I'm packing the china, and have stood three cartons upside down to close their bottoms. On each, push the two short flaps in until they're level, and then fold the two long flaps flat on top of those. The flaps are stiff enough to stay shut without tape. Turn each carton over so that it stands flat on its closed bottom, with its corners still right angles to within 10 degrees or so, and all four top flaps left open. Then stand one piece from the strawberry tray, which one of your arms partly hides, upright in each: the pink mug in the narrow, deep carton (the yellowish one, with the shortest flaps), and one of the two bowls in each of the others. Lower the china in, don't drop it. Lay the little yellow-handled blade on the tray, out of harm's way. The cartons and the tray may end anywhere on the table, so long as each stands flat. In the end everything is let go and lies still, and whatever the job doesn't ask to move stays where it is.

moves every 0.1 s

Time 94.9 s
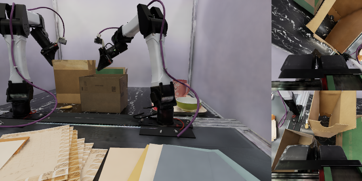C512 R445512464414550488489506599000 L378508481548585521551492414000

R501481509501507495500 L489488479499489510500
R506484513502507496500 L489490483499491508500
R507484517503508497500 L491494485499494507500
R504481518505507498500 L494493487500495506500
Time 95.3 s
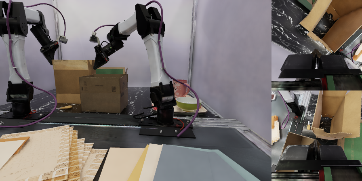C512 R441511462416552486488508599000 L380507477544587520554492416000

R503480517506506499500 L495492487501496506500
R505480517506506499500 L493490488502496506500
R507481518505506500500 L493491489502496506500
R507481519505507500500 L492492489502496506500
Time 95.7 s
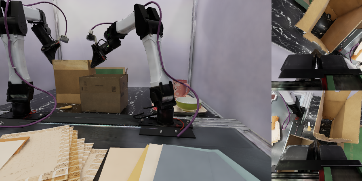C512 R438509461416552484486507599000 L382506474544588520553492416000

R506481518505506500500 L492492489502496506500
R507482518505506500500 L491492491502496506500
R509483519506507500500 L489493493502495505500
R512485520505508500500 L488494494502495505500
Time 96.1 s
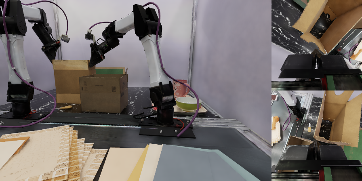C512 R436508460416552483485507599000 L383506473543588519553493416000

R514485520505508500500 L487494495502495505500
R514485520505508500500 L487494495502495505500
R514485521506508500500 L487493495503496505500
R512485518505507500500 L488494496503496504500
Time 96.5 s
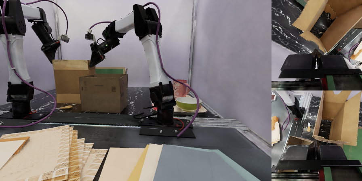C512 R437508461417553485486507599000 L382505473541589520554494416000

R510485515505505500500 L491496497502497503500
R507488508503503501500 L493499499
R504493501 L496502501
R502497497 L499502501
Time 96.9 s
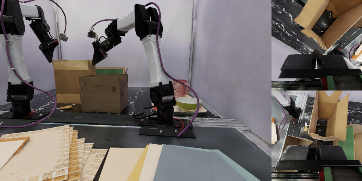C512 R439505466416553491491503600000 L380504472538589523556498417000

R501497497 L500502501
R501497497 L501502501
R501499497 L501502501
R500501498 L500502501
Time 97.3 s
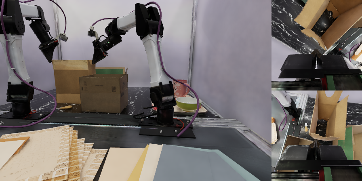C512 R439504465416553492491502600000 L380504472538590523556498418000

R500503499 L500502501
R500503499 L500501501
R500503499
R500503499
R500504499
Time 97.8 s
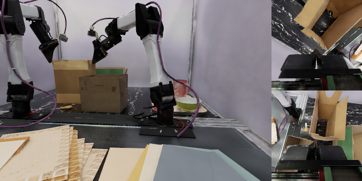C512 R439503465416553492491502600000 L380504472538590523557497418000

R500503499
R500503499
hold
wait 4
R499503499499501496500 L505500499497493501500
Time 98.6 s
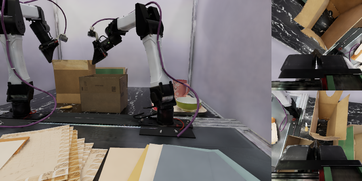C512 R439504465416553491491503600000 L380504472538590523557497418000

R498505497497501493500 L508500498494485503500
R494506498497502490500 L515501498492480504500
R489505502498502489500 L519501498492478506500
R480508504498502487500 L522501502492477508500
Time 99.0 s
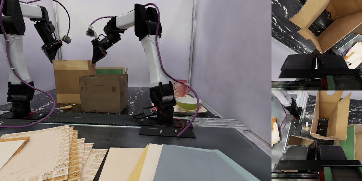C512 R438503464418557490492505600000 L385505469533592519568490427000

R476512504497502486500 L524501505493475509500
R473518506497503486500 L524505510495476509500
R473522506497503486500 L523508513497476509500
R478525506498503487500 L517511513499479508500
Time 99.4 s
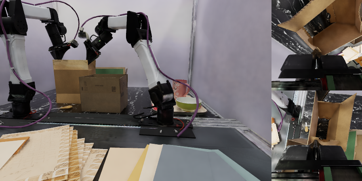C512 R430505466424564489491507599000 L394507469524596513580488441000

R481526506499503489500 L514514513499481507500
R487527504499503490500 L509516510499486506500
R489524503500502492500 L506519507498490506500
R491516503501502494500 L503514506500493505500
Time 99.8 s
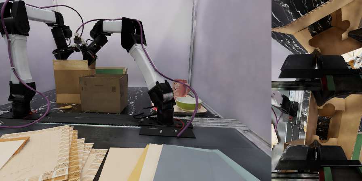C512 R426512466429569488493510599000 L397512469518598511587489452000

R493511503501501496500 L501508507502496504500
R495506503501501497500 L500503508503497503500
R495505504502501498500 L500502508503499503500
R497500501500502497500 L499495504502499503500
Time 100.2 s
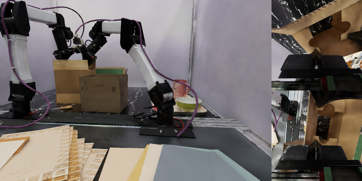C512 R426512466429570488493510599000 L398513470517598510588489454000

R499495500499502496500 L498489501501499504500
R497486501501502498500 L499479502502500503500
R497481501502503501500 L499472503502500502500
R499487502503502501500 L501476506504500501500
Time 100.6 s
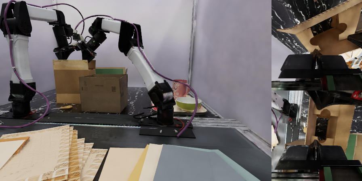C512 R425507467428569490494508599000 L398508471517598513588491454000

R500492505503501501500 L501485508504500500500
R500490509506502504500 L502492508503501500500
R500488513507502506500 L503493509504501499500
R504486518509504508500 L506487515506501497500
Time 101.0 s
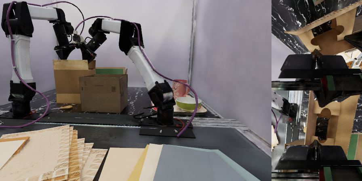C512 R425509468428569490495509599000 L398506473517598514588491454000

R507472524513506512500 L509482519509502495500
R507456521515507513500 L515473525512503492500
R503444517517508513500 L518469525513504490500
R492438500518506511500 L522463529515506488500
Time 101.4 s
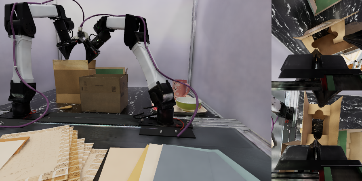C512 R428502472423564500500500600000 L402499480523594523587490452000

R485441485517506508500 L523460532516507487500
R479454472515504506500 L523467537515508488500
R475464464514503505500 L522476540513509489500
R478475470512503504500 L518484537510508491500
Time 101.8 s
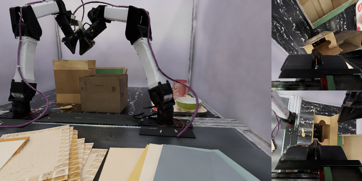C512 R423491461421561507500489599000 L408491491535588533583487446000

R479486476511503503500 L516496540508508493500
R478495480511503503500 L515504541507508494500
R481501484510503503500 L513506535507508495500
R482506489509502503500 L513512529504508496500
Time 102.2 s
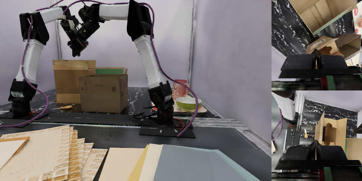C512 R417495452422563508497484599000 L412495500540586531580484442000

R483505498510502504500 L511513521502508497500
R484504504510502505500 L510513516501507498500
R487503508508502504500 L509511510501506499500
R489499509507501504500 L508506506502506499500
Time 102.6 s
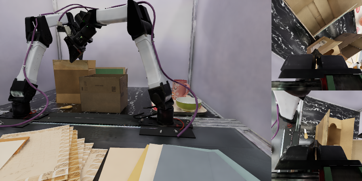C512 R415501451423564509497482598000 L414501503541588525577481440000

R490496510507501504500 L508503502502505499500
R491500510506501503500 L507504501501505499500
R492504510505501502500 L508505500501504499500
R493507510505501501500 L509505500501505499500
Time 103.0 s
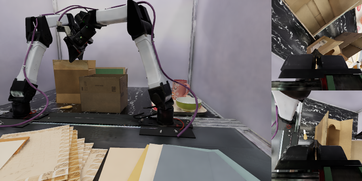C512 R414501451423562510497481598000 L414503502541588523577480439000

R493508511505501501500 L509505500500505500500
R493510511504501500500 L509502500501505499500
R493509511504501500500 L508501501502504499500
R493507511505501501500 L507500501502504499500
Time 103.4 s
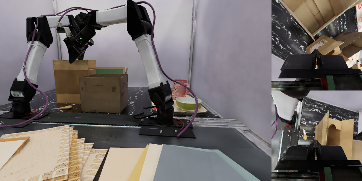C512 R414503451423563510497481598000 L415505502541589521576479439000

R493507511505501501500 L506500501502503499500
R493506511505501501500 L506499501502503499500
R494504510505501501500 L506499501502503499500
R494503510505501501500 L506498502503503499500
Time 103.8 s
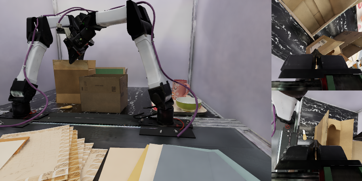C512 R413503452422562511498479598000 L415505501541589520576479438000

R494504509504501500500 L505498502503503499500
R496505506 L504498502502502499500
R498504504 L502497502
L501497501
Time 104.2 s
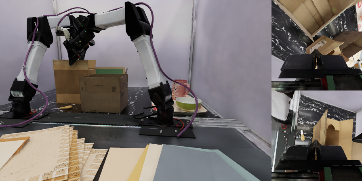C512 R412505454423562513498477597000 L416505502541589520575480437000

R500496499 L500497501
R500496499 L500497501
R500496498 L500497501
R500497498 L500497501
R500496498 L500497501
R500497498
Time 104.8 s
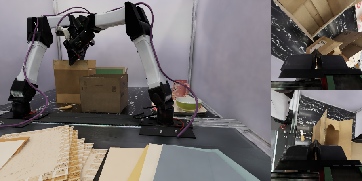C512 R412505455423562514498476597000 L416505502542588521574480436000

R500497498
R500497499
R500497499
R500497498 L499502499
R500497499 L499502499
R500497499 L494490507504500497500
R500497499 L488479515509499493500
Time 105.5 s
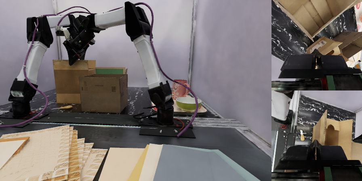C512 R412505455423562514498476597000 L416504502542588522574480436000

R500497499 L481468510512498493500
R500497499 L475463502512497494500
R500497499 L475461482510498498500
R500497499 L477454465511499500500
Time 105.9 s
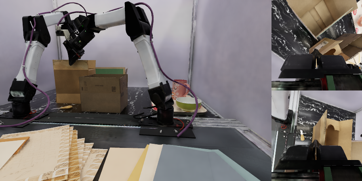C512 R412505455423562514498476597000 L410496504546583531575482436000

R500497499 L478462451509501501500
R500498499 L476478445506501503500
L480494459502501503500
L482513474501501504500
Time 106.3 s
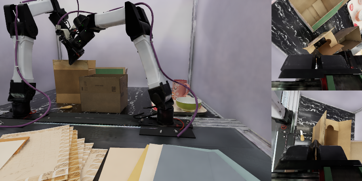C512 R412504455423562514498476597000 L405487489546581536574487434000

L483527484501501504500
L482542492499500505500
L482541502502500504500
L487525511506499503500
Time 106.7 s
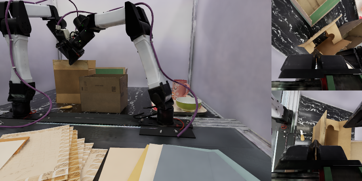C512 R412505454423562514498476597000 L401500484544585530574485434000

L492522513506499502500
L496521512505498502500
L497522507504498502500
L497521504503499502500
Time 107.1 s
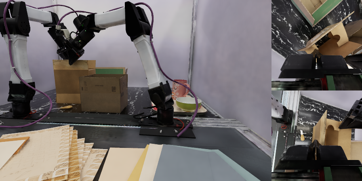C512 R412505454423562514498476597000 L401508486544585530574485434000

L496516503503498502500
L496512502504498502500
L496511500503498502500
L495511498502498502500
